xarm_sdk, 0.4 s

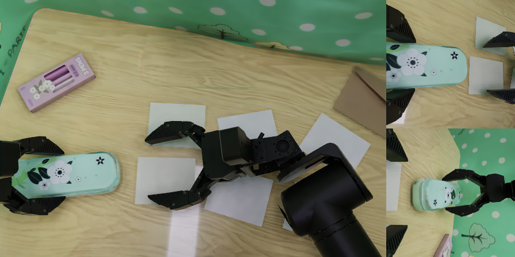R 289 108 29, -20 92 -34, 98 21 0, 98. L 259 263 26, 22 -46 -86, -97 -20 -14, 76. Camera 150 3 766, 29 4 -96, 12 -99 0
right.set_servo_cartesian([288.8, 108.3, 28.8, -179.8, -70.0, 101.9])
right.set_gripper_position(770)
left.set_servo_cartesian([259.3, 262.9, 25.8, -170.7, -29.7, -82.7])
left.set_gripper_position(599)

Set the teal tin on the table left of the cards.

right.set_servo_cartesian([287.6, 119.3, 27.3, -179.9, -70.3, 101.9])
right.set_gripper_position(767)
left.set_servo_cartesian([258.6, 263.4, 22.3, -170.6, -29.7, -82.8])
left.set_gripper_position(274)
